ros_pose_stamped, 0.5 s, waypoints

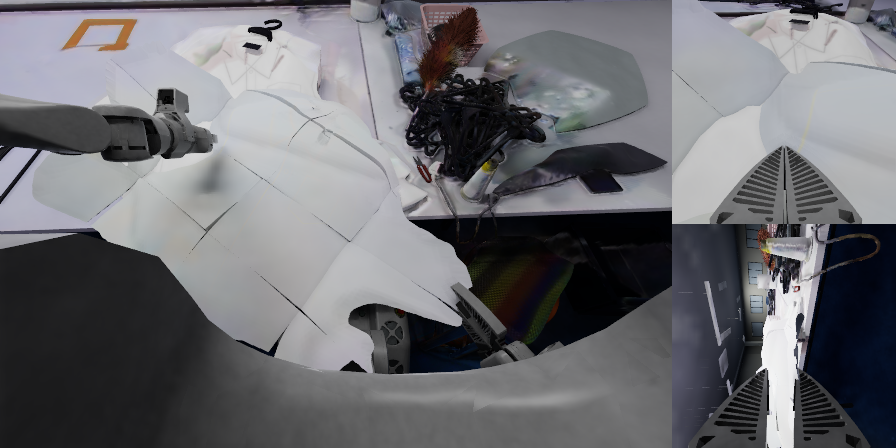R 41 -214 106, 89 43 -14, -12 -6 -99, 34. L 475 375 114, 71 1 -70, 1 -100 0, 0. Base. Head 0 60. Camera -110 26 653, 50 1 -87, 0 -100 -1
right_pose: {position: {x: 0.0405, y: -0.2137, z: 0.1060}, orientation: {x: -0.640, y: 0.399, z: -0.348, w: 0.557}}
right_gripper: {position: 0.0336}
left_pose: {position: {x: 0.4753, y: 0.3754, z: 0.1142}, orientation: {x: -0.922, y: -0.004, z: -0.386, w: 0.003}}
left_gripper: {position: 0.0000}
base: {forward: 0.0000, left: 0.0000, turn_left: 0.000}
head: {pan: 0.000, tilt: 1.043}

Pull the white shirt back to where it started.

right_pose: {position: {x: 0.0412, y: -0.2117, z: 0.1163}, orientation: {x: -0.640, y: 0.401, z: -0.348, w: 0.556}}
right_gripper: {position: 0.0338}
left_pose: {position: {x: 0.4740, y: 0.3763, z: 0.1123}, orientation: {x: -0.924, y: -0.005, z: -0.383, w: 0.003}}
base: {forward: 0.0001, left: 0.0000, turn_left: 0.000}
head: {pan: 0.000, tilt: 1.041}
